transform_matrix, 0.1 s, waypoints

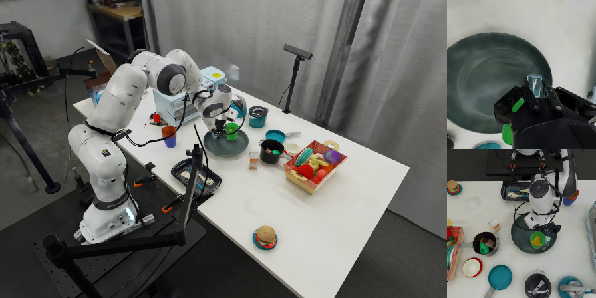R 655 91 30, 8 24 -97, 31 92 25, 34. Camera -199 -748 977, 55 51 -66, 68 -73 0
matrix: -0.948 0.308 0.078 0.655 0.318 0.917 0.240 0.091 0.003 0.252 -0.968 0.030; gripper: 0.034

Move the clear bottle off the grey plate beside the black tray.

matrix: -0.948 0.311 0.074 0.654 0.320 0.916 0.242 0.092 0.008 0.253 -0.967 0.031; gripper: 0.000
